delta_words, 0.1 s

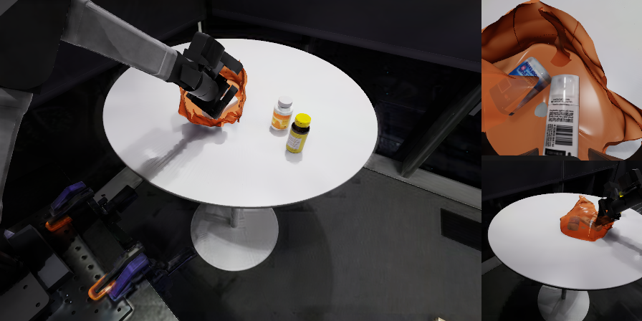R -67 438 575, 27 70 67, 78 25 -57, 60. Camera 472, 4 75 66, 100 -5 0

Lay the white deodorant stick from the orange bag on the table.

R right 1 down 13 away 4 tipaway 0 open 1
